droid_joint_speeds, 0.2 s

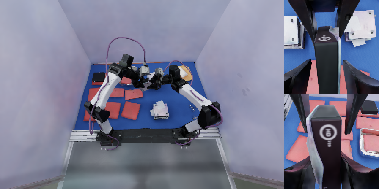R joints 24 86 69 -2 -66 -21, 301 -12 279, -1 99 -14, 100 2 5, 32. L joints -29 101 117 -69 44 47, 299 21 312, 2 -81 -59, -100 1 -4, 53. Camera -140 45 955, 47 -1 -88, -4 -100 0

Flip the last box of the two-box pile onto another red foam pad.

[0.02, 0.00, 0.02, 0.01, 0.02, 0.01, 0.82, -0.01, -0.01, 0.00, 0.01, -0.04, 0.00, 0.60]
